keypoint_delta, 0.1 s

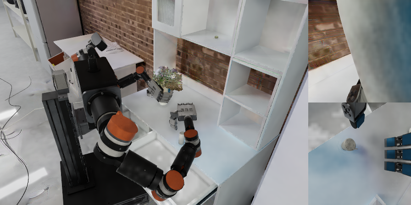R 150 897 1076, 0 100 0, -57 0 -82, 73, tips -101 -53 143, -120 -142 144, -94 -159 142, -66 -176 139. L 115 924 1465, 83 13 54, 55 -17 -82, 5, tips -98 80 124, -83 90 116, -56 102 111, -29 113 99. Camera 1019, 0 56 83, 100 0 0

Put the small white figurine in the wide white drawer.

R516514463502500503495500496i500500500m500500500 L500500500497501503502499496t500500500i500500500m500500500r500500499
